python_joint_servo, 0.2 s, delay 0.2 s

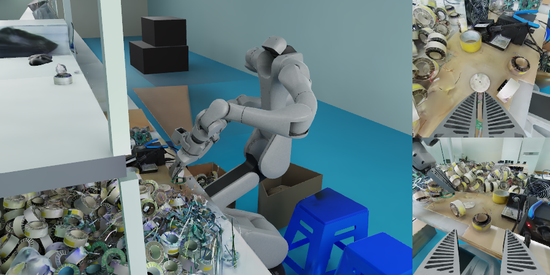R joints -142 1 -3 -153 -17 -30 29, 362 -94 80, 79 38 -47, 44 -90 0, 99. L joints 45 67 44 -119 -48 58 -32, 514 126 86, 28 -51 -82, -87 -49 1, 10. Camera 912 1626 816, -32 -88 -34, -94 34 0
right.servo_j([-2.481, 0.017, -0.060, -2.668, -0.295, -0.524, 0.507])
right.gripper.move(0.099)
left.servo_j([0.785, 1.162, 0.765, -2.080, -0.835, 1.005, -0.564])
left.gripper.move(0.010)

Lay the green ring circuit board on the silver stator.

right.gripper.move(0.100)
left.servo_j([0.826, 0.891, 0.568, -2.178, -1.431, 1.391, 0.238])
left.gripper.move(0.006)
